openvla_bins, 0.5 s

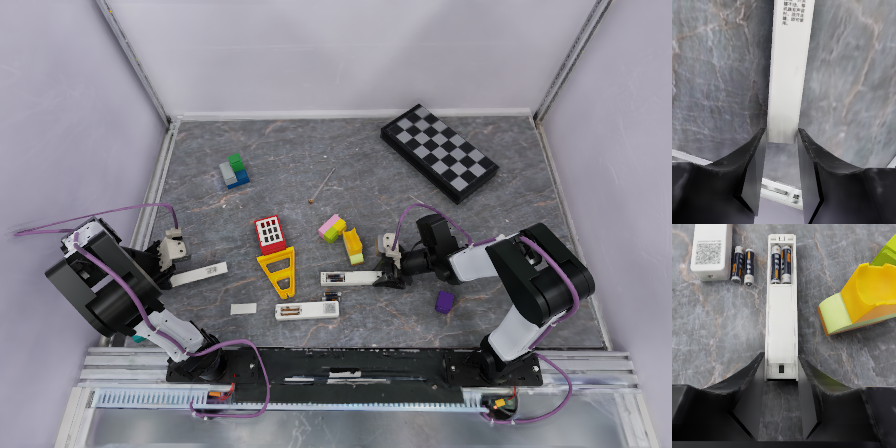R 97 128 991, -88 23 40, -1 -87 49, 29. L -404 133 980, 47 27 84, 37 81 -46, 29. Camera 953, -3 -49 -87

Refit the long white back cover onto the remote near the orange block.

128 128 128 128 128 128 54 179 124 124 128 134 138 53
